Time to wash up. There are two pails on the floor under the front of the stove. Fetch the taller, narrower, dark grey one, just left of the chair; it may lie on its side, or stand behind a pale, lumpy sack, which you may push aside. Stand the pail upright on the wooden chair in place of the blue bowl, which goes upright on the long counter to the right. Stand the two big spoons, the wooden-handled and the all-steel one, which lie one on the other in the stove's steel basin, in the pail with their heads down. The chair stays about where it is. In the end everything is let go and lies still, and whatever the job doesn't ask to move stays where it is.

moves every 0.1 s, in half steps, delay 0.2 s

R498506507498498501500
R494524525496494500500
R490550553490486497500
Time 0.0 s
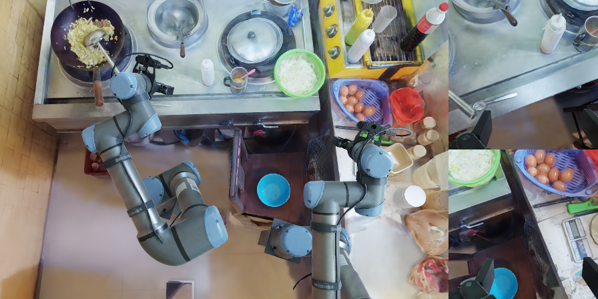C576 R613788328514589544595500469087 L439789386514589544595500469088

R483582576484478497500
R476614596480468497500
R470648605476462498500
R467678606473458497500
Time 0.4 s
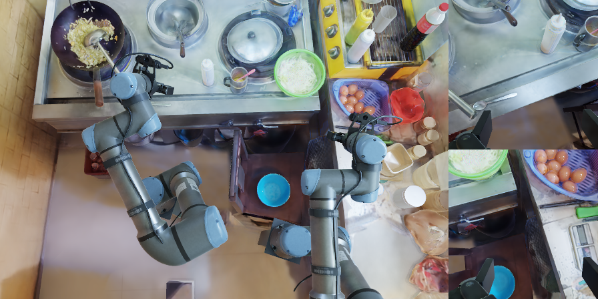C576 R610801341510592538598497482087 L439789386514589544595500469088

R462706599470454498500
R459728585468450501500
R457748563468448505500
R454762536469446507500
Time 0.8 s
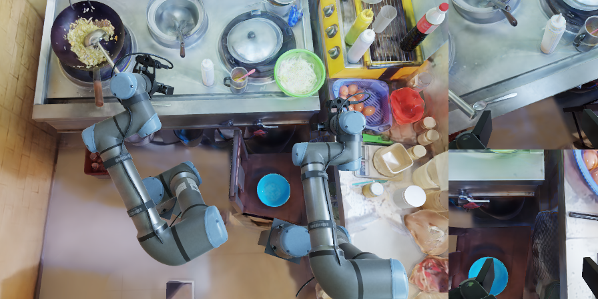C576 R604831357503597525600495507087 L439789386514589544595500469088

R453768506469446509500
R453766477470446511500
R456756450471448515500
R458740426474450516500
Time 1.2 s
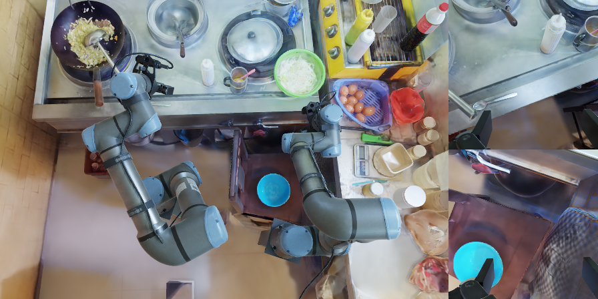C576 R596878363494600505592504540087 L439789386514589544595500469088

R462716408476454517500
R466692395481458518500
R470662394483464517500
R475634398485470516500
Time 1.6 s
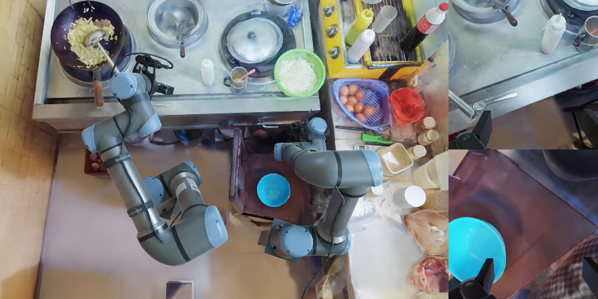C576 R589921349485598485574521564087 L439789386514589544595500469088

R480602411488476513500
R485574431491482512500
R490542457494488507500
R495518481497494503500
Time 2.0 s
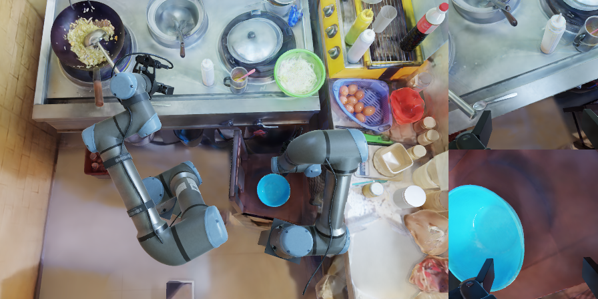C576 R585944332480594473559533574087 L439789386514589544595500469088

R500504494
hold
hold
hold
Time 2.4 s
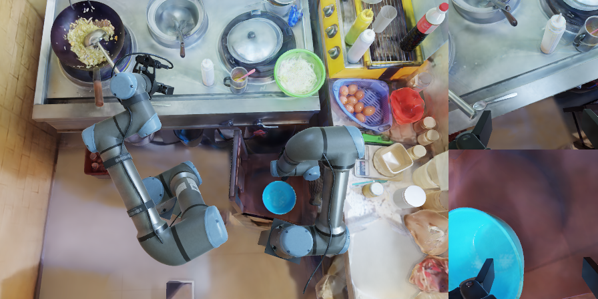C576 R584948328479593471555536575087 L439789386514589544595500469088

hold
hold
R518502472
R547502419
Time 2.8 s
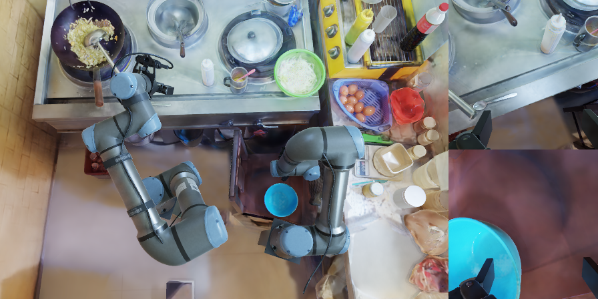C576 R584948328479593471555536575087 L439789386514589544595500469088

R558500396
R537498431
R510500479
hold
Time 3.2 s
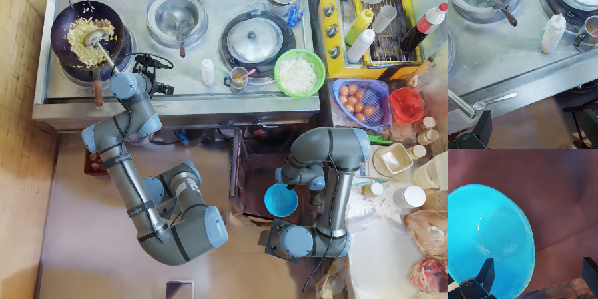C576 R591948316479593471555536575087 L439789386514589544595500469088

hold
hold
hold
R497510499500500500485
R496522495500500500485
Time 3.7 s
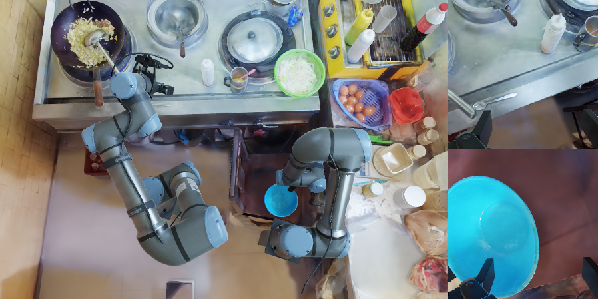C576 R591948314479593471555536575087 L439789386514589544595500469088

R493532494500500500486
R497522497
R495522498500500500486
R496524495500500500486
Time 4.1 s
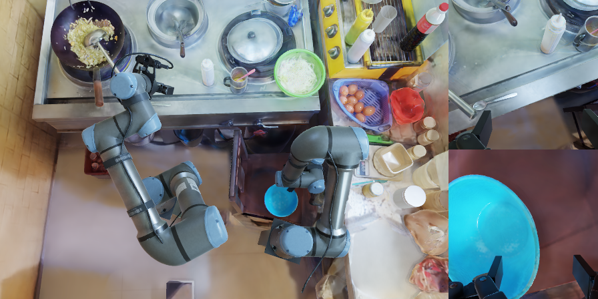C576 R591952313479593471555536575072 L439789386514589544595500469088

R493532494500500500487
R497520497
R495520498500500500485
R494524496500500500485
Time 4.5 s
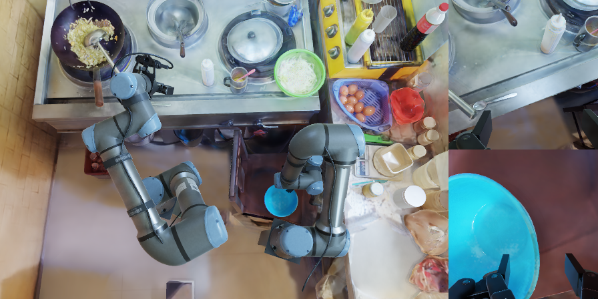C576 R590956312479593471555536575058 L439789386514589544595500469088

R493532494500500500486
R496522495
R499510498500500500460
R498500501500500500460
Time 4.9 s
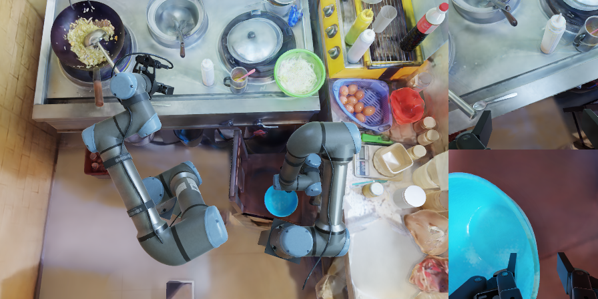C576 R589961311479593471555536575043 L439789386514589544595500469088

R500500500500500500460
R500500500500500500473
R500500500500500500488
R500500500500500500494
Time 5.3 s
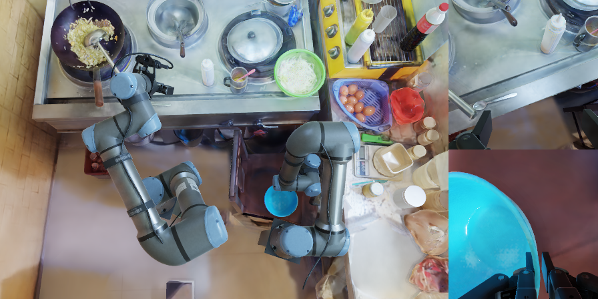C576 R589961311479593471555536575009 L439789386514589544595500469088

R500500500500500500494
R500500500500500500494
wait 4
R501476502
R501452502
R509424524502498499494
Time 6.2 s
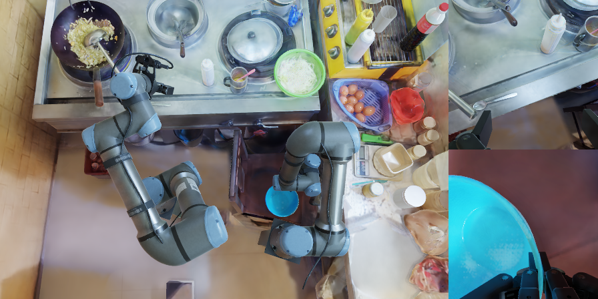C576 R589961311479593471555536575006 L439789386514589544595500469088

R518414544502494499494
R529404566503490501494
R533400571503488501494
R536396568503490501494
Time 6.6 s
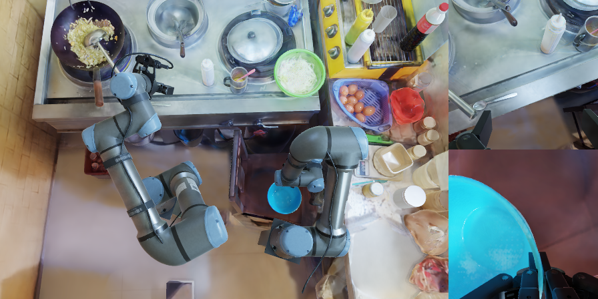C576 R591948316480593470554536576006 L439789386514589544595500469088

R537392559502490499494
R537386548502490499494
R536382540502488499494
R534378530502490499494
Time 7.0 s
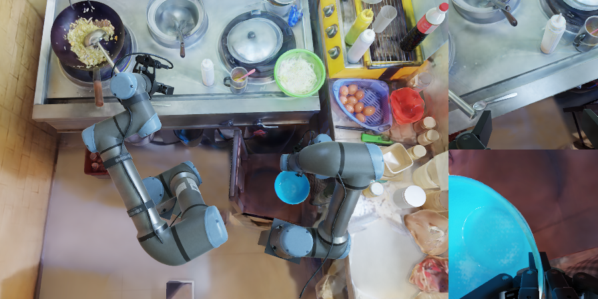C576 R597929327481593470548536580006 L439789386514589544595500469088

R534378524501490502494
R533376514501490502494
R532376507501490502494
R530376495502490499494
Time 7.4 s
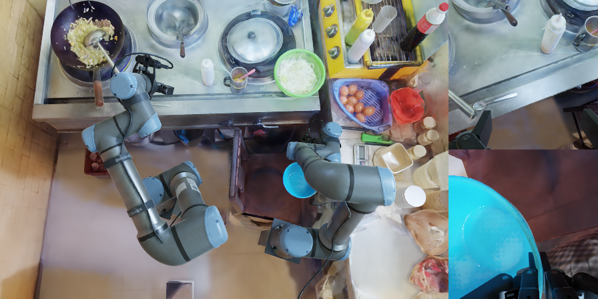C576 R603907332483593469542536583006 L439789386514589544595500469088

R528376490502492499494
R527376480500492500494
R525376474500492500494
R522378466500490500494
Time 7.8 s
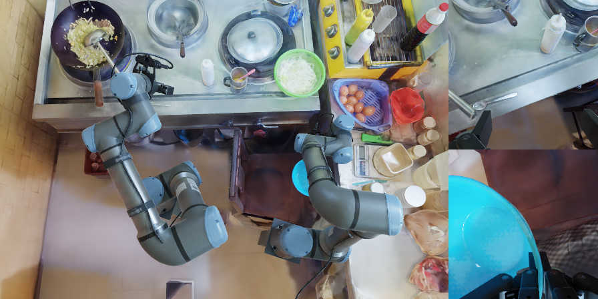C576 R609885331484593468537536586006 L439789386514589544595500469088

R520380461503490501494
R517382453501492502494
R517384447501492502494
R512388440500492500494
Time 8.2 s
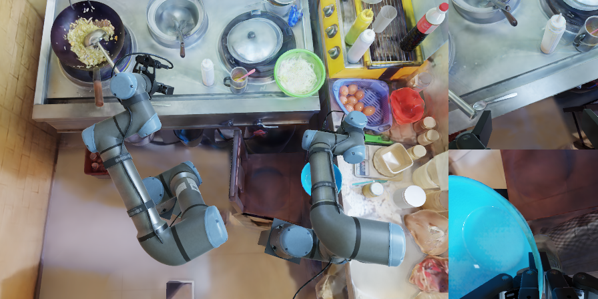C576 R613861323486593467531536588006 L439789386514589544595500469088

R511390436500492500494
R509394431500492500494
R507396427501492502494
R505402420501492502494
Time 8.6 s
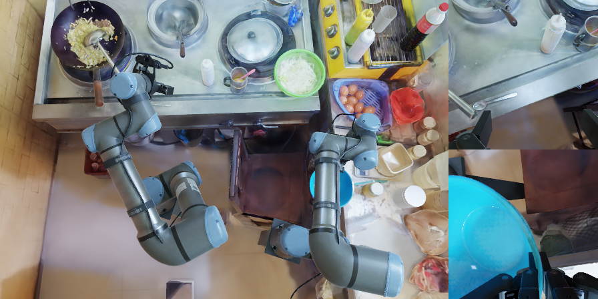C576 R614843313487593466528536589006 L439789386514589544595500469088

R501404416500492500494
R497410411500492500494
R496412408500492500494
R493418405501494502494
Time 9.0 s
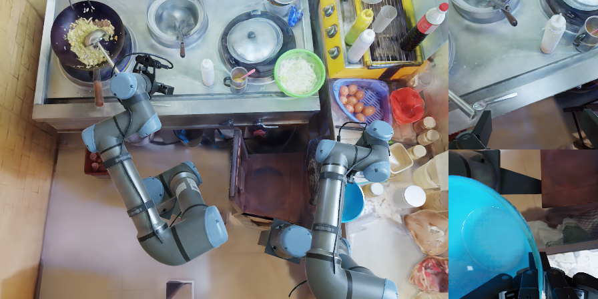C576 R615825299488593465523537590006 L439789386514589544595500469088

R491420401500494500494
R488426398501494502494
R487428394500492500494
R490456433
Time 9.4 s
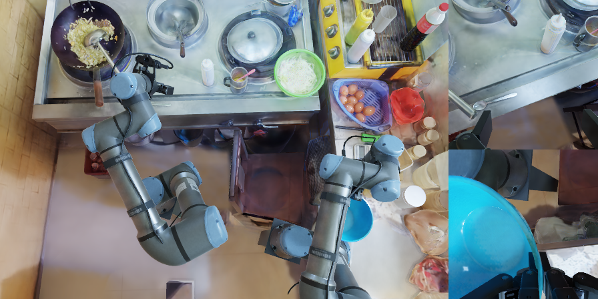C576 R613809279489593464518537591006 L439789386514589544595500469088

R496480472
hold
hold
R503502503500504500494
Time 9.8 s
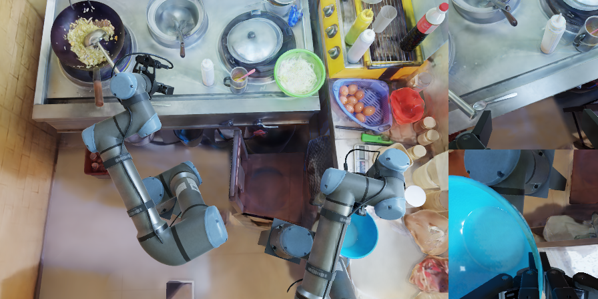C576 R612803270489593464516537591006 L439789386514589544595500469088

R512506509500512500494
R523516515500528500494
R538524522502542499494
R556534524501556497494
R574546522501566497494
R592556513501576497494
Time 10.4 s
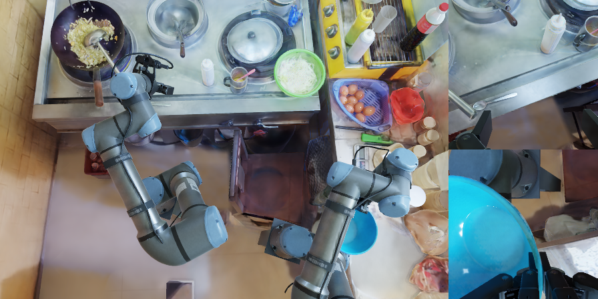C576 R618807274482593468537536586006 L439789386514589544595500469088

R609566501501584497494
R623576482499590498494
R633586462499594498494
R639592436497596499494
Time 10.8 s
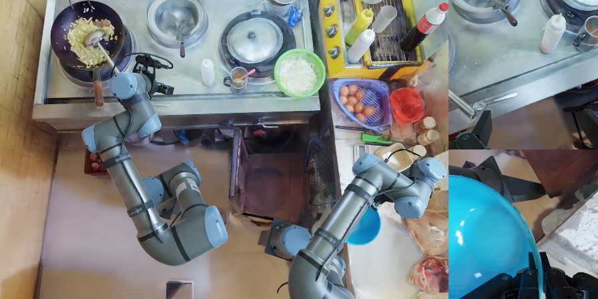C576 R634817275472594479571535562006 L439789386514589544595500469088

R636598412497596499494
R630602389498596501494
R615602372500594500494
R598602360501588502494
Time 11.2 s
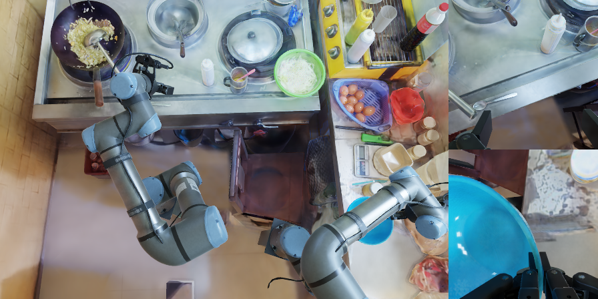C576 R659834263465594497593535510006 L439789386514589544595500469088

R578598354499582503494
R558592357499574503494
R541580368499564503494
R525566389501552502494
